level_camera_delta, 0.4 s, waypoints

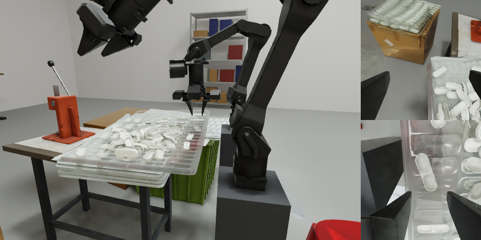R 69 187 837, 5 100 8, -98 3 21, 37. L -192 -29 496, -74 66 14, 18 -2 98, 86. Camera 339, 0 25 97, 100 0 0

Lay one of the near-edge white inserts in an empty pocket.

R500549495498460498500 L500500500
